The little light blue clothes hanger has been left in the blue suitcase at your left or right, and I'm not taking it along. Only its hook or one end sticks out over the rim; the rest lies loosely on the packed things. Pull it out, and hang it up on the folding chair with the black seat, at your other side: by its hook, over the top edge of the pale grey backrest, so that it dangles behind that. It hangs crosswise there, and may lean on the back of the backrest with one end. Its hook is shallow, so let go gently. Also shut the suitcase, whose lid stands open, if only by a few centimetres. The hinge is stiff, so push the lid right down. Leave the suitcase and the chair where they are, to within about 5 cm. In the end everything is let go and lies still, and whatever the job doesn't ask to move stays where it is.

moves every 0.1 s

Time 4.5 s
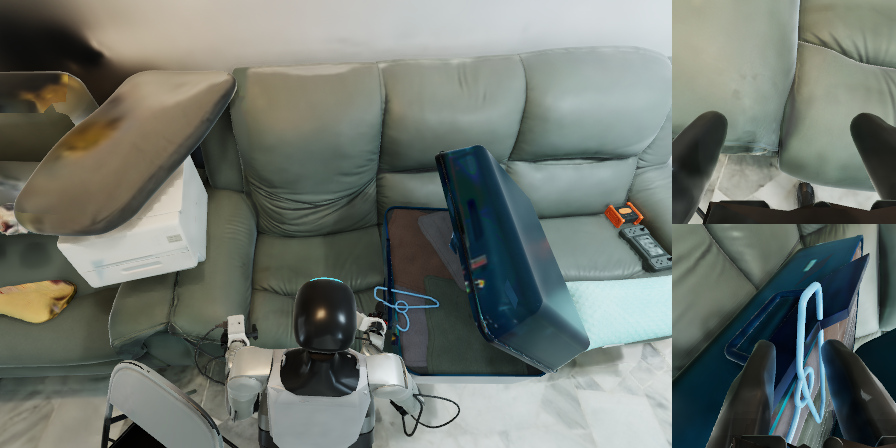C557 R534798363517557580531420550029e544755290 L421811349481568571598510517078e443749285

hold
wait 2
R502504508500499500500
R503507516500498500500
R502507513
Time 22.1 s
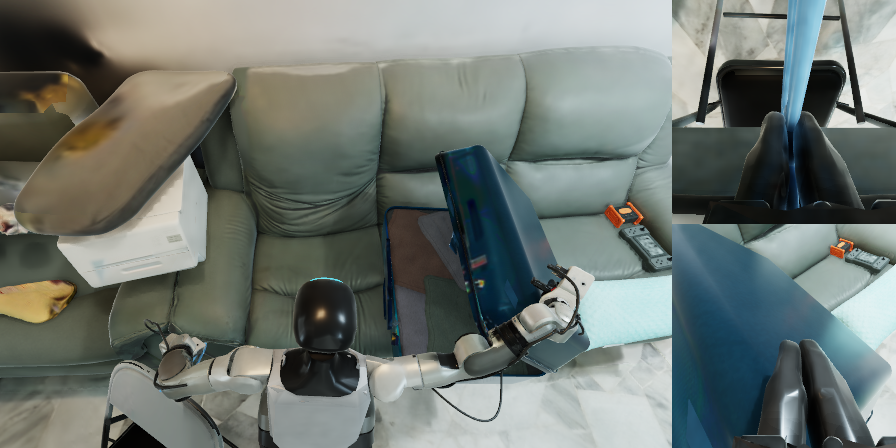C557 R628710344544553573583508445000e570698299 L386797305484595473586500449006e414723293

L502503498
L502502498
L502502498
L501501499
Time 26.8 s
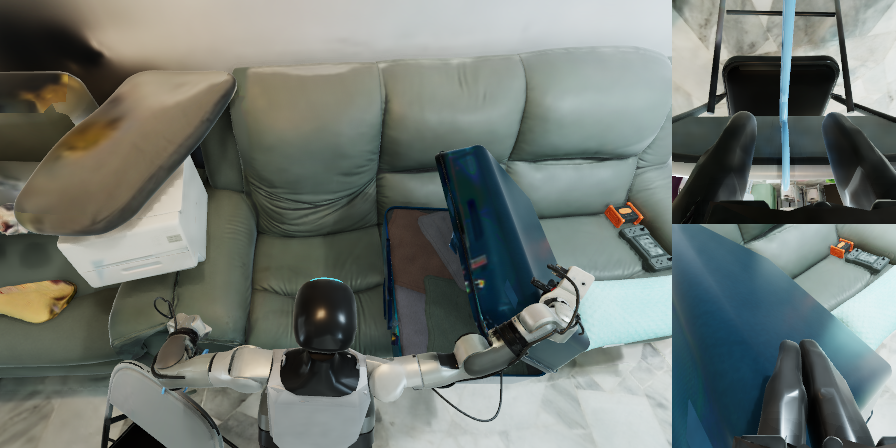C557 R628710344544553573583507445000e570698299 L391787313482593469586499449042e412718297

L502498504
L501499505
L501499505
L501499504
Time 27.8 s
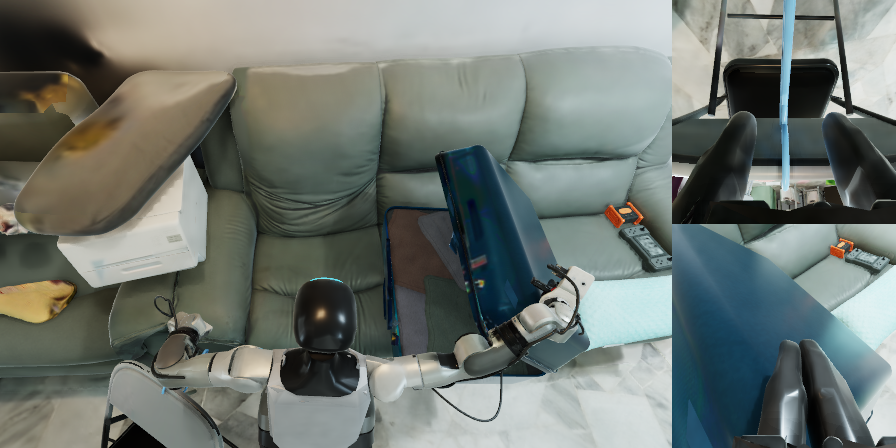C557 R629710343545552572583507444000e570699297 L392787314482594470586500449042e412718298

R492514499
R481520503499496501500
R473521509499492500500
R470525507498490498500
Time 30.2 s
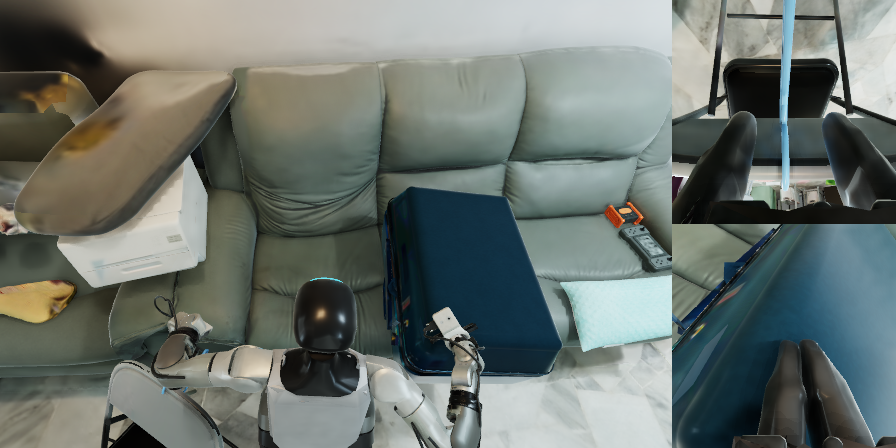C557 R573760343489555583584461537000e561725263 L392787314482594469586500449042e412718298

R503506496
R505503496
R505503496
R505503496
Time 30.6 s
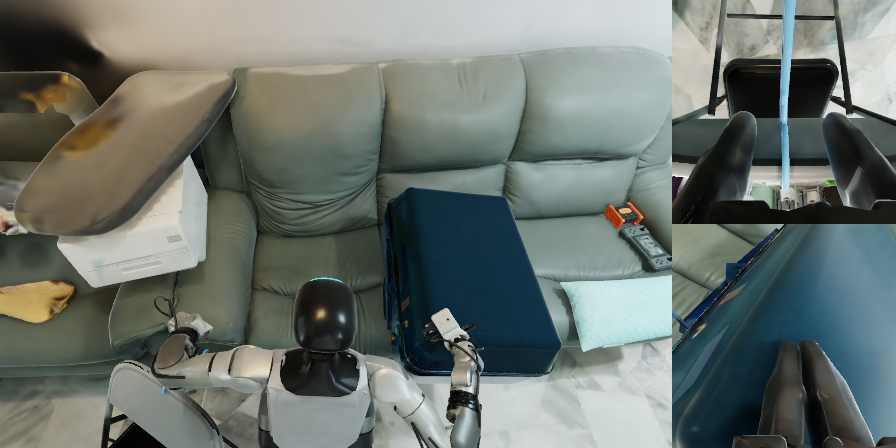C557 R573760343489555583584461538000e561725262 L392787314482594469586500449042e412718298

R505503496
R505503497
R504502497
R503501498
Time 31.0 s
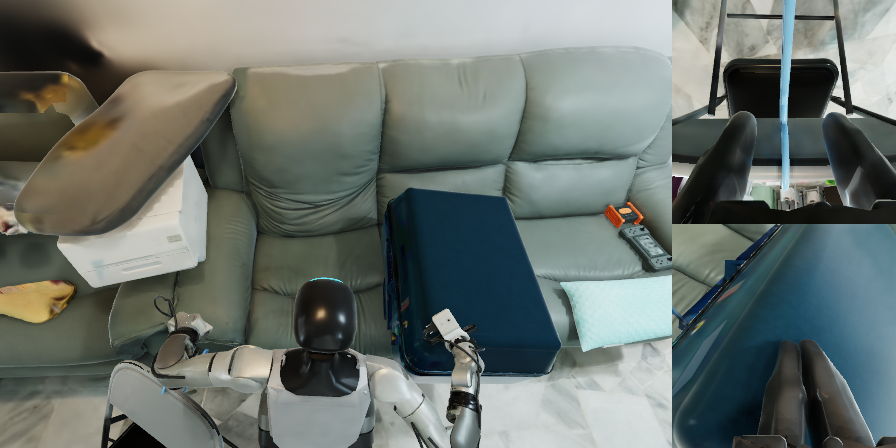C557 R574761342489556582584461538000e561725262 L392787314482594469586500449042e412718298

R502500499
hold
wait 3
R498502500500499500500
R497505500500498499500
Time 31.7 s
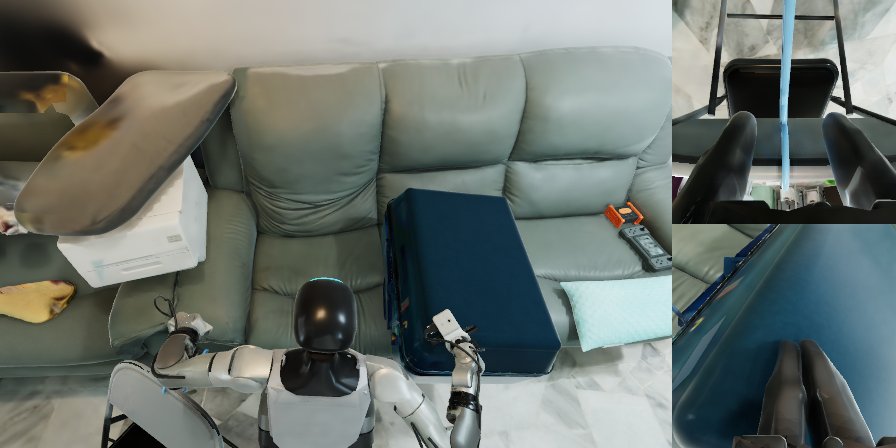C557 R574761342490557582584461538000e561725262 L392787314482594469586500449042e412718298

R496506500
R495508500499497500500
R494508500
R494508500499498500500
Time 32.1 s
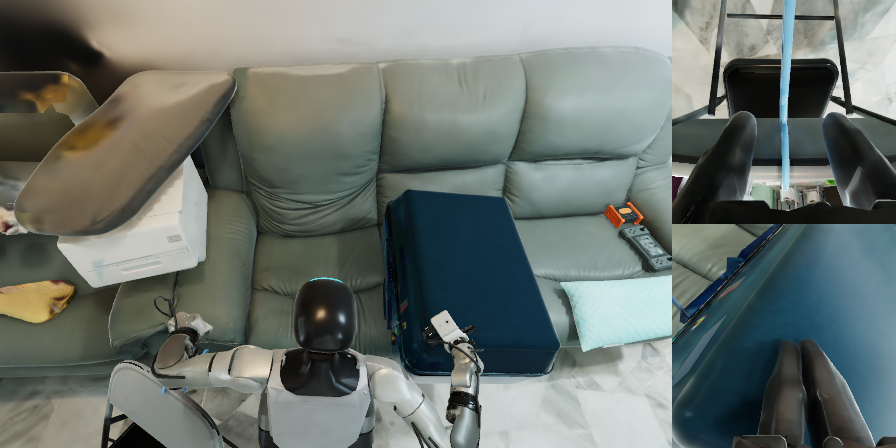C557 R573763341489557581583460540000e561726263 L392787314482594469586500449042e412718298

R494508500500497499500
R494508500500497499500
R494507500
R494507500
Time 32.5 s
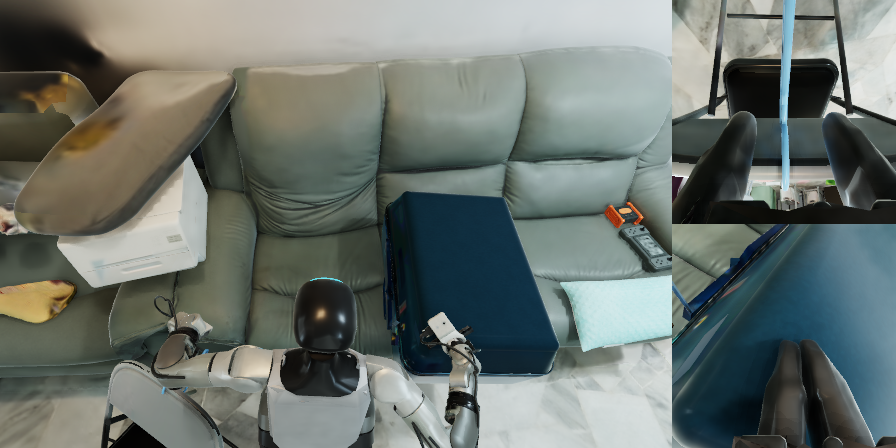C557 R572765341488558581581459542000e560726263 L392787314482594469586500449042e412718298

R494508501
R494507501500498500500
R494507500
R494510499
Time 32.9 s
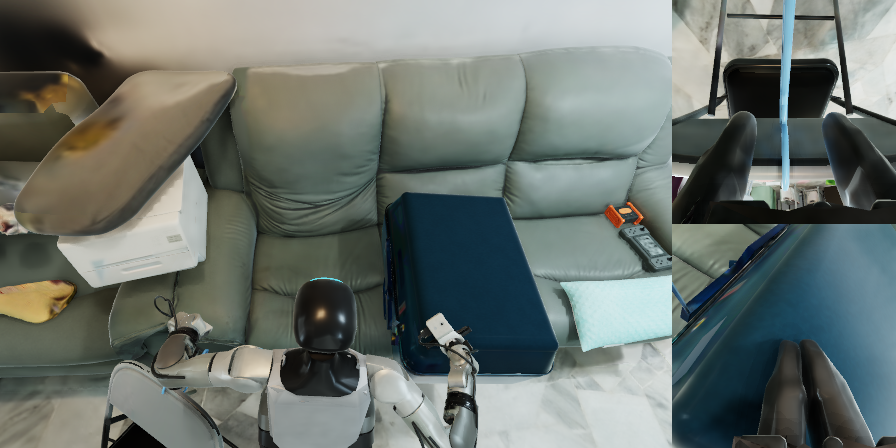C557 R571766342488556582580457541000e560727263 L392787314482594469586500449042e412718298

R493511498
R493513497497499502500
R492514496497500502500
R492515496496500502500
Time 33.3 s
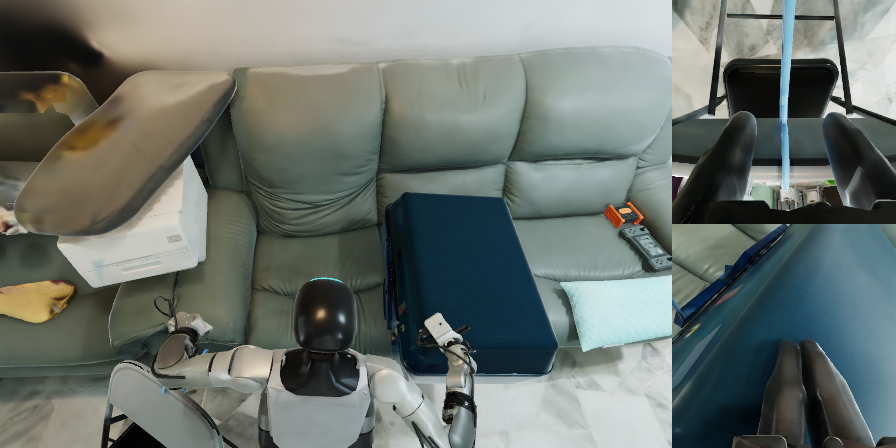C557 R571766343489553584580454540000e560728263 L392787314482594469586500449042e412718298

R492517494495499502500
R491520493494499503500
R491521492494499503500
R500500500500500500500
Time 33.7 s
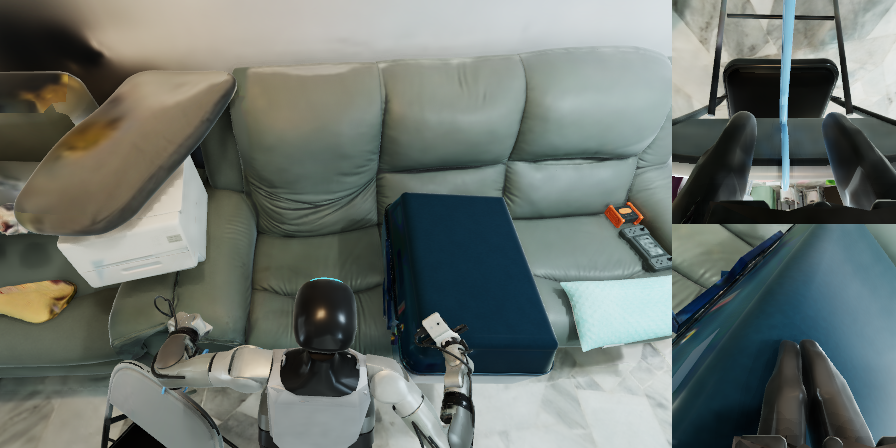C557 R570766345489551586579452538000e559729263 L392787314482594469586500449042e412718298

R500500500500500500500
R500502499
R499505498
R498505498
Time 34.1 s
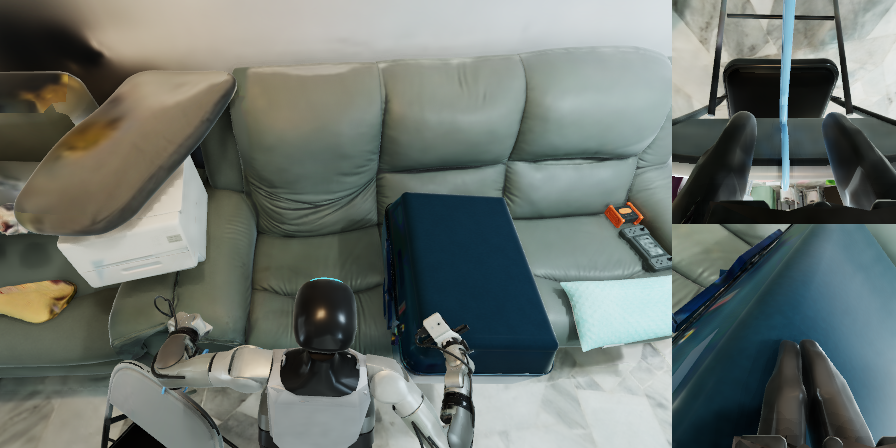C557 R571766344490551586579452538000e559729263 L392787314482594469586500449042e412718298

R497505498
R497505498
R497497496
R497488495
R497481494498500502540
R497474498501500502540
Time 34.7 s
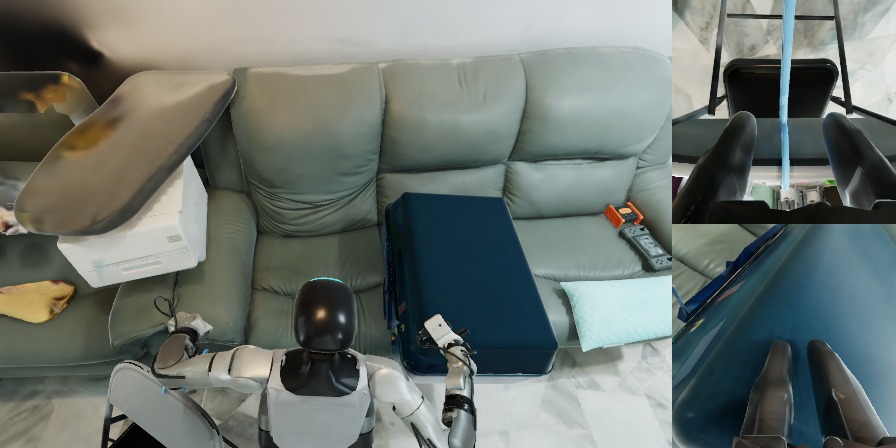C557 R571764341490555583580454540021e559726261 L392787314482594469586500449042e412718298

R497470501503499501531
R497470501503499501511
R497479502503499501500
R496487503503499501500
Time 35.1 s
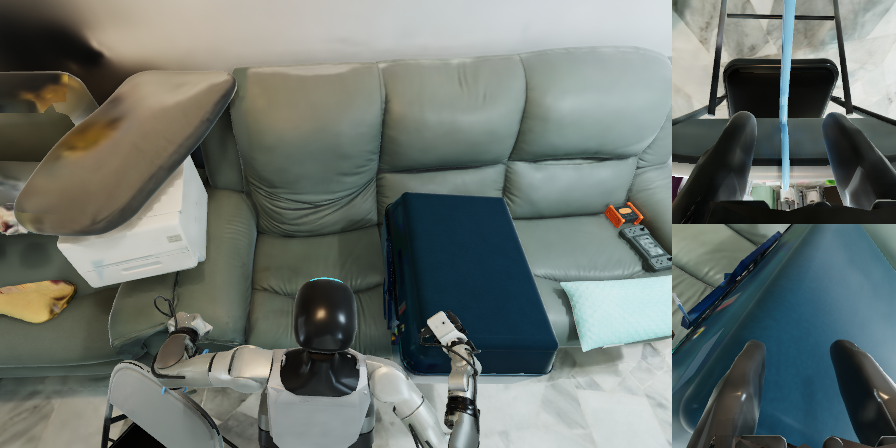C557 R571757340490555583580454539041e559723259 L392787314482594469586500449042e412718298

R497494503503499501500
R497496503
R497496503
R497496503
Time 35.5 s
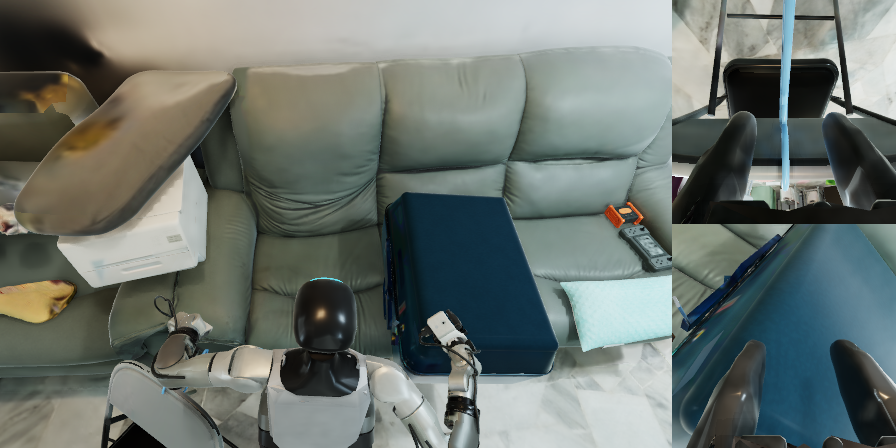C557 R571756340490554584580454539041e559723259 L392787314482594469586499449042e412718298

R498497502
R498497502
R499498501
hold
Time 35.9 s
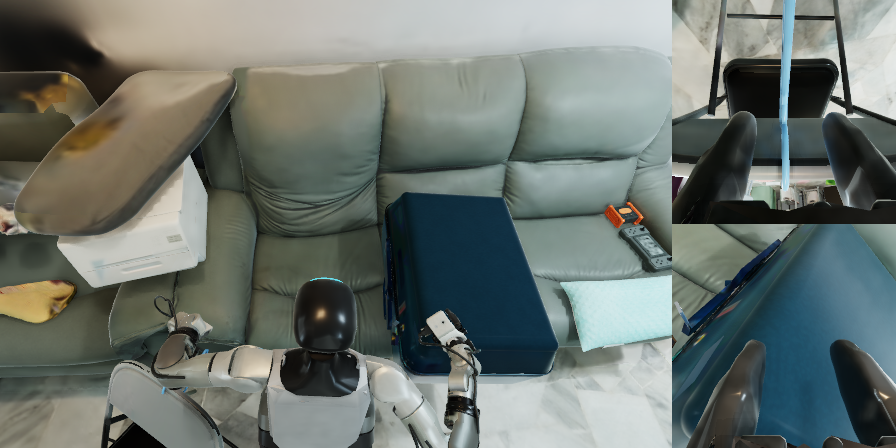C557 R570756341489553584580454539041e559723259 L392787314482594469586499449042e412718298

hold
hold
hold
hold
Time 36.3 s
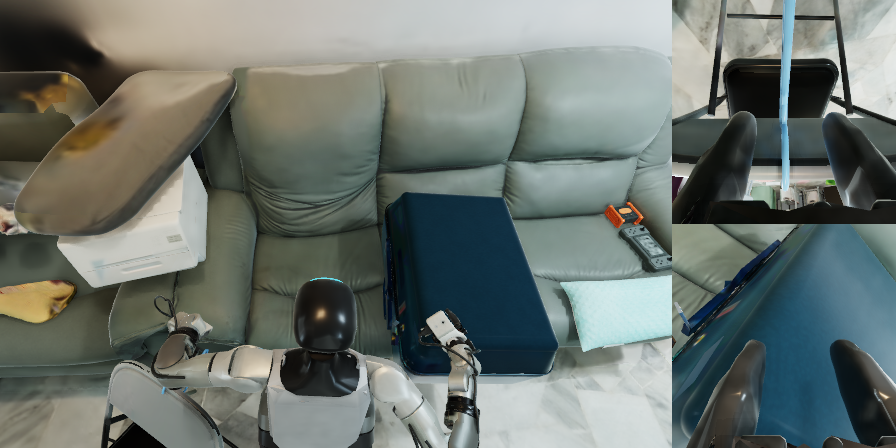C557 R570756341489553584580454539041e559723259 L392787314482594469586499449042e412718298

hold
hold
hold
hold
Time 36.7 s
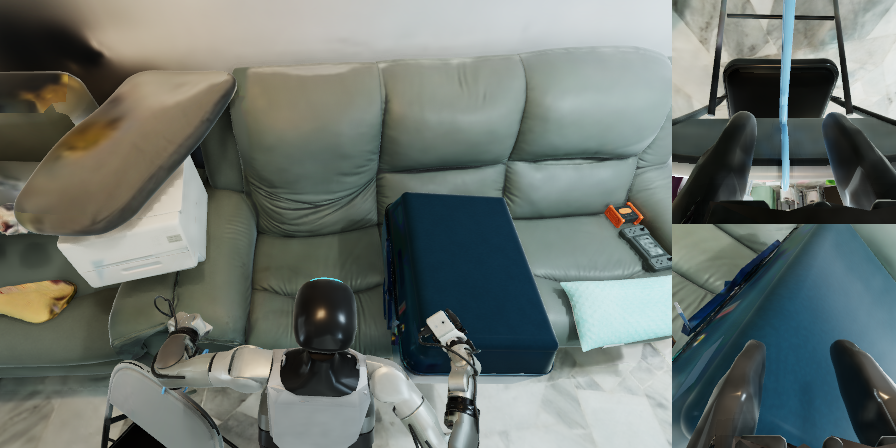C557 R570755341489553584580454539041e559723259 L392787314482594469586499449042e412718298

hold
hold
hold
hold
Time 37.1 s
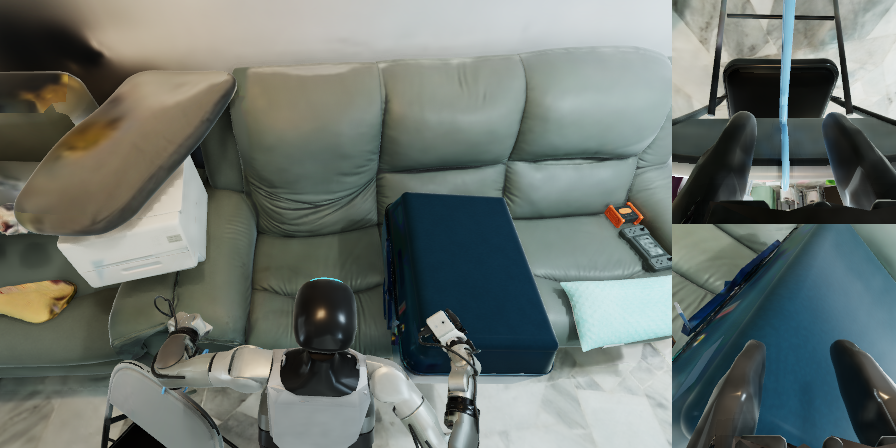C557 R570755341489553584580454539041e559723259 L392787314482594469586499449042e412718298

done
